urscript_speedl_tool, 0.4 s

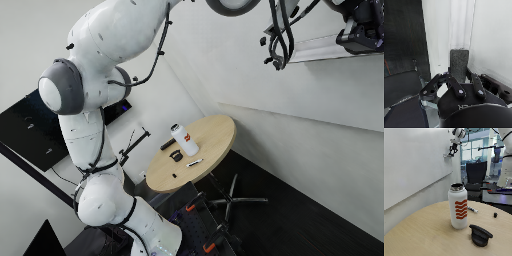R 285 177 354, 44 87 23, 81 -49 32, 48. Camera 598, -24 37 90, 84 55 0

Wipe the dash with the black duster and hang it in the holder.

speedl(in_tool([-0.001, -0.001, 0.000, 0.00, 0.00, 0.00]), a=5)
rq_move(234)
